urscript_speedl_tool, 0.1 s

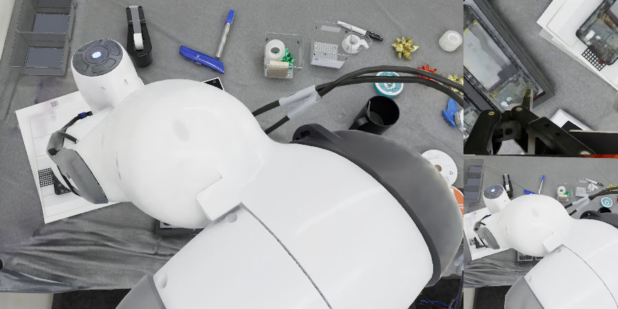R -151 796 305, 0 100 -1, -82 1 58, 87. Camera 899, 6 93 35, 100 -7 0

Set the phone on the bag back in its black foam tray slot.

speedl(in_tool([0.081, 0.055, 0.026, 0.00, 0.00, 0.34]), a=5)
rq_move(3)
